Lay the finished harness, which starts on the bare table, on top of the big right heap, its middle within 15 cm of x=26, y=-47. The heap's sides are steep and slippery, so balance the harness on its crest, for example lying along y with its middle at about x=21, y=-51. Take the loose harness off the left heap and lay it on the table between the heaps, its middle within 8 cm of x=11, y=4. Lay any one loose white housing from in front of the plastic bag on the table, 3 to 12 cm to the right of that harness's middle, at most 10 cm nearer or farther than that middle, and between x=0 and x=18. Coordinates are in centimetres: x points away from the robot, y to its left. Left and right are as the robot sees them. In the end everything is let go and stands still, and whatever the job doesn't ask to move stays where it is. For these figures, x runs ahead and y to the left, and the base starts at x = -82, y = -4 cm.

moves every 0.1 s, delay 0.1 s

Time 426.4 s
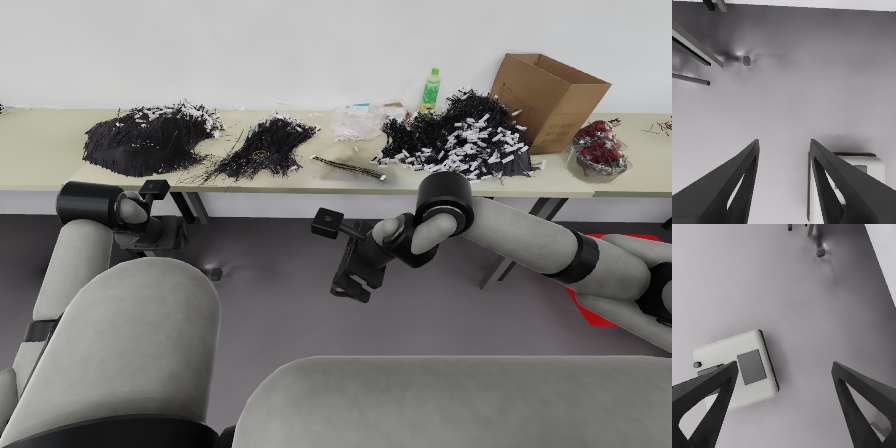C548 R503610318451585518531498595089e599569281 L411621348499587549600500502048e428589250

Re502495501 L495498501
L496498501
R502501501 L497498501
R502501501 L497498501
L497499501
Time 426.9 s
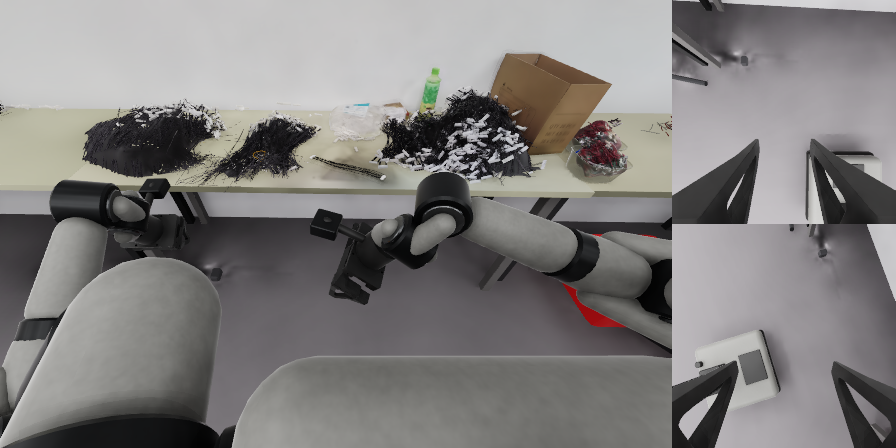C548 R503610318451585517531499595089e599568282 L411620348499587549600500502048e427588250

L498499501
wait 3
B505499499
B510499499
B514498500
B518498500
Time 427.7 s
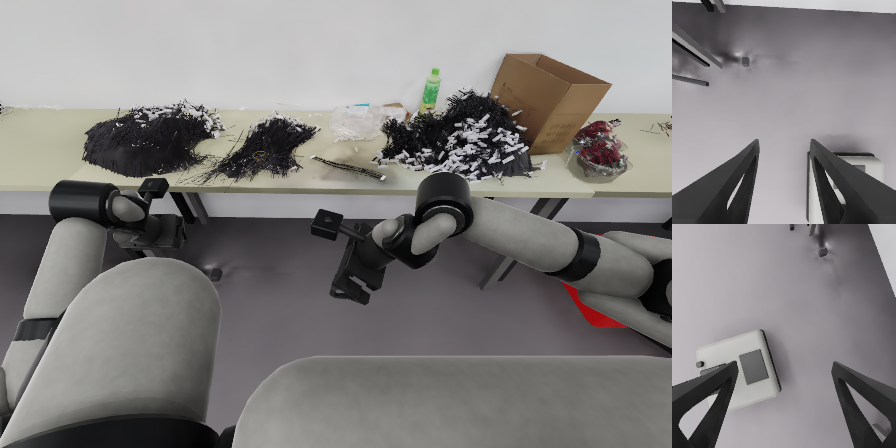C546 R502612323451585517531499595089e598569287 L409621353499587549600500503048e425589255

B519497500
B519497500
B519497500
B519498500
B519498499
